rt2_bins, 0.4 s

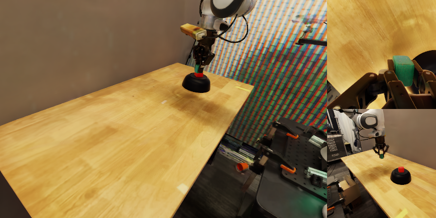R 598 14 163, 3 -2 -100, 89 -46 4, 24. Camera 262 699 394, 50 -68 -53, -76 -65 11

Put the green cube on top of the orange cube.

0 164 50 118 128 129 115 255
